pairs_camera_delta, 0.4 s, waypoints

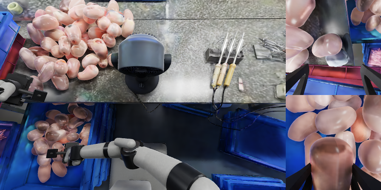R -432 335 799, -59 32 74, -4 -93 36, 50. L -505 -19 594, -29 5 96, -28 95 -14, 75. Camera 705, -2 -33 -94

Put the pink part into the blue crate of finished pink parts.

R: position x=-8 y=+18 z=+25 rotation rx=-1.0 ry=-0.5 rz=-0.2 grip=-14 | L: position x=+0 y=+0 z=+0 grip=+1
